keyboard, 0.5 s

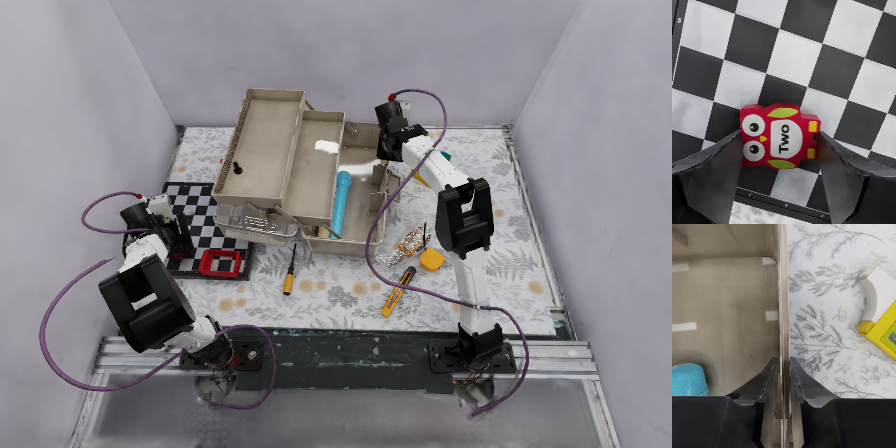R 131 836 740, 3 73 68, 99 7 -12, 10. L -459 902 478, -17 78 60, 96 0 27, 60. Camera 947, -2 86 52, 100 2 0

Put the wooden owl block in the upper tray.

R> r1 x10 L> d2 r59 s1 x41
